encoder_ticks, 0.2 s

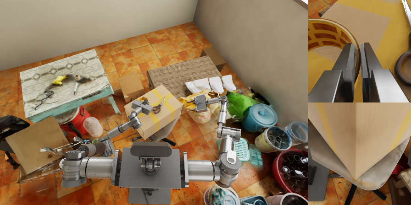R joints 151 -66 -98 -18 74 103 -108, 583 -326 151, 0 85 -52, 100 -1 -2, 79. L joints -109 -98 152 -108 18 84 -37, 554 45 242, 70 -31 -64, -41 -91 -1, 4. Camera -92 -6 1440, 48 0 -88, 3 -100 2
3764,1302,931,1841,2887,3217,821,79,805,933,3778,822,2249,3007,1625,4

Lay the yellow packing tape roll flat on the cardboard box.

3757,1300,931,1831,2887,3214,830,80,807,933,3781,824,2255,3005,1622,0
